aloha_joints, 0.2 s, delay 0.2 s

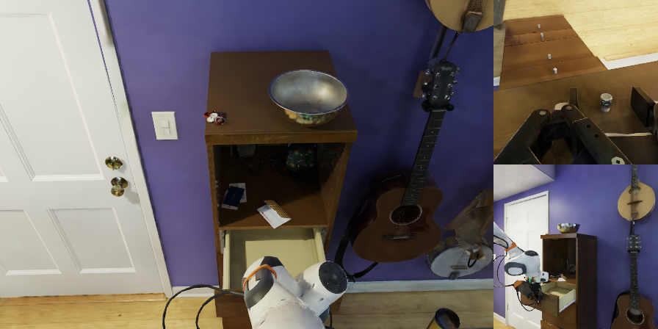R joints -7 -28 -15 -170 28 151 -43, 347 -74 153, 28 27 -92, -4 96 26, 56. Camera -207 2 1199, 74 2 -68, 3 -100 0
[-0.118, -0.485, -0.257, -2.974, 0.484, 2.634, -0.746, 0.65]

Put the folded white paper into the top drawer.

[-0.267, -0.730, -0.136, -2.925, 0.284, 2.375, -0.614, 0.65]
